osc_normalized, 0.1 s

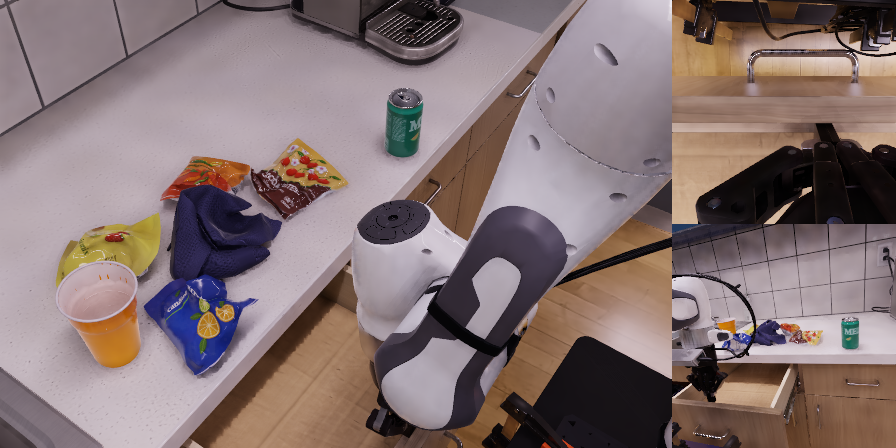R 301 13 138, -11 -1 -99, -6 100 0, 0. Camera 93 427 949, 43 -56 -71, -79 -61 0

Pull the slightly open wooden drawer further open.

[-0.002, 0.001, 0.000, 0.000, 0.000, 0.000, 0.99]
